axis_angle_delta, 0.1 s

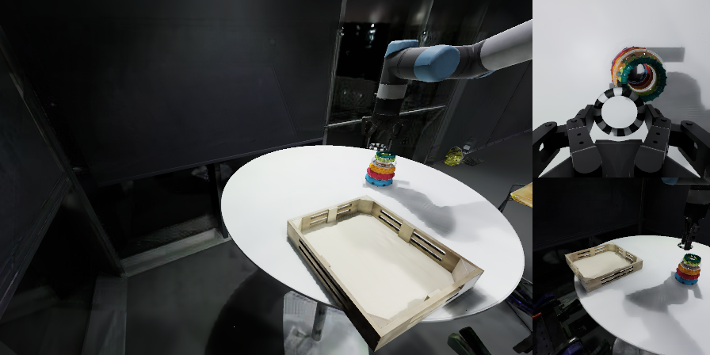R 705 -124 162, -1 0 -100, -82 -58 1, 57. Camera 292 558 430, 76 -43 -49, -50 -87 -2

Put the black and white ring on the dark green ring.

position: -0.8 -2.5 2.2; rotation: -0.40 -0.86 -0.32 0.3; gripper: 1.7
